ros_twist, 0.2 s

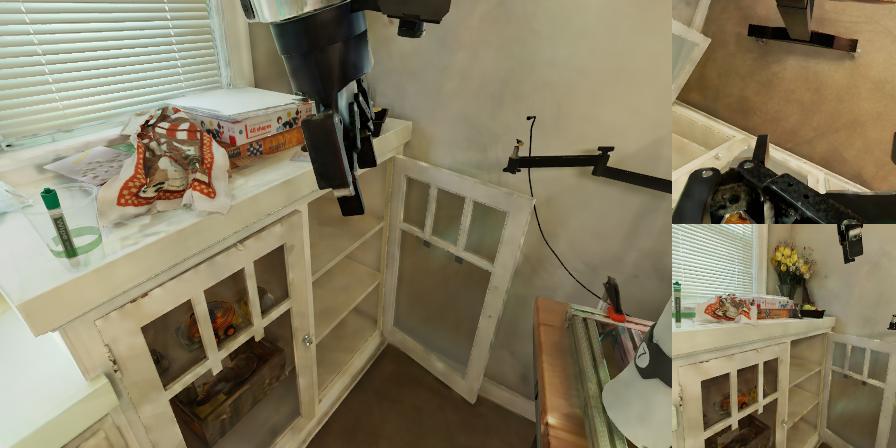R 416 143 557, -22 -17 -96, -18 97 -13, 88. Camera 305 474 720, 34 -79 -51, -92 -39 0

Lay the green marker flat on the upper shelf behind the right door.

twist: {linear: {x: 0.027, y: 0.007, z: 0.001}, angular: {x: 0.05, y: -0.07, z: -0.16}}
gripper: {position: 0.049}
